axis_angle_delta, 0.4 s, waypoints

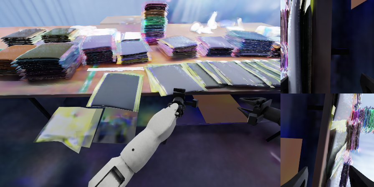R 551 -459 67, 85 40 -34, 31 15 94, 54. L 693 -197 -10, 84 -41 -35, -39 -3 -92, 90. Base. Head 0 44. Camera 158 56 513, 73 1 -68, 0 -100 -2

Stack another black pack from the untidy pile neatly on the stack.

right position: 0.0 0.0 0.0; rotation: -0.64 -0.06 -0.77 0.2; gripper: 5.4
left position: -1.8 -0.2 0.1; rotation: 0.07 -0.97 0.21 5.4; gripper: 6.3
